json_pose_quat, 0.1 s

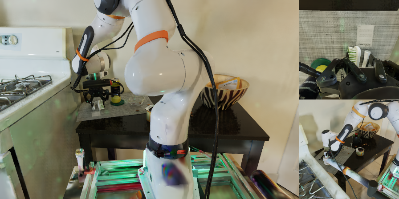R 562 301 18, -2 -5 -100, -17 98 -4, 60. Camera -504 107 501, 92 -9 -38, -9 -100 1
{"arm": {"position": [0.562, 0.301, 0.018], "rotation": [0.012, 0.087, -0.996, 0.023], "gripper": 0.060}}

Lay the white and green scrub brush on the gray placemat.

{"arm": {"position": [0.568, 0.298, 0.012], "rotation": [-0.003, 0.080, -0.996, 0.045], "gripper": 0.020}}
